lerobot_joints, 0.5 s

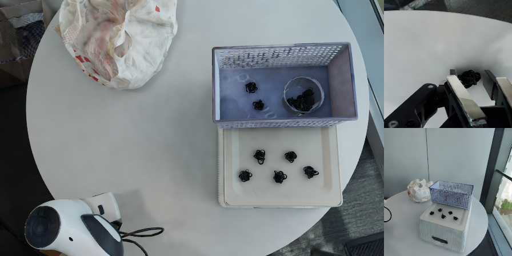R joints 21 25 12 -137 -17 161 72, 396 287 16, 0 0 -100, 42 91 0, 40. Camera 447 -10 933, 19 6 -98, -2 -100 -7
{"j1.pos": 21.0, "j2.pos": 24.7, "j3.pos": 12.3, "j4.pos": -137.2, "j5.pos": -16.7, "j6.pos": 160.7, "j7.pos": 72.5, "grip.pos": 45}

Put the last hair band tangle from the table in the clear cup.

{"j1.pos": 20.7, "j2.pos": 24.3, "j3.pos": 12.6, "j4.pos": -137.2, "j5.pos": -16.4, "j6.pos": 160.3, "j7.pos": 72.2, "grip.pos": 0}
